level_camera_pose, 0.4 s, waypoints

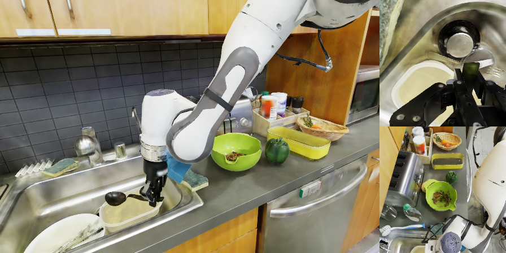R -134 415 488, -17 98 6, -35 0 -94, 19. Camera 403, -2 34 94, 100 6 0
R466604372483598506465500406019

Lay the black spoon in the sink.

R463615372481598507463500407000
